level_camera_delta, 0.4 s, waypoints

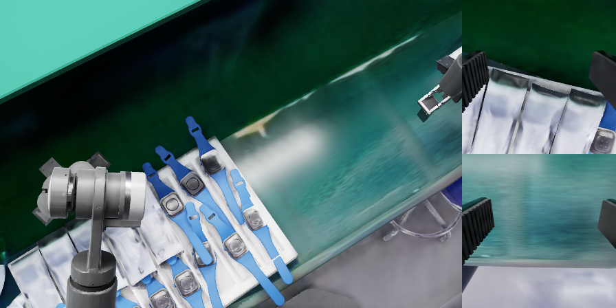R 419 875 382, 2 100 -5, 86 1 51, 74. L -281 818 203, -27 93 25, 68 0 73, 74. Camera 954, 0 95 31, 100 0 0

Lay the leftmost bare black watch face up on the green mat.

R498499501500500500500 L601575571505526503500
